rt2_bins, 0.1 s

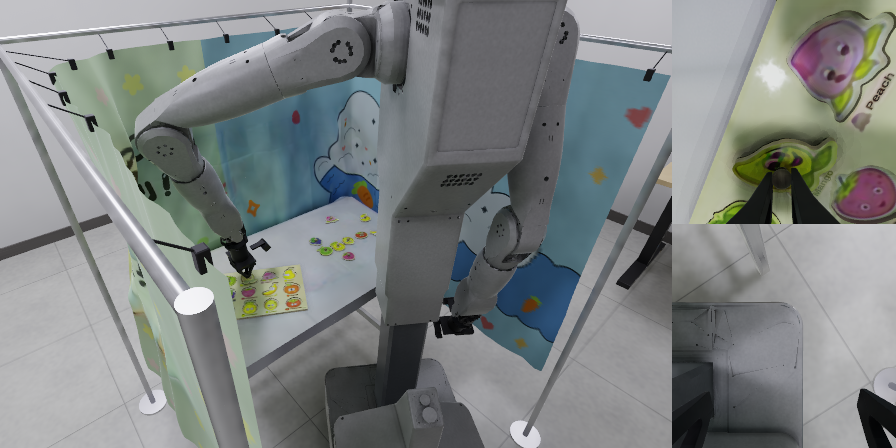R 85 -210 -210, 39 0 -92, 0 -100 0, 89. L 222 507 31, 11 -9 -99, -87 -49 -5, 12. Base. Head 17 69. Camera -868 326 968, 82 -10 -56, -12 -99 0

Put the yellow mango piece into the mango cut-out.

0 128 128 128 128 128 128 3 127 129 128 128 128 128 228 128 128 128 128 128
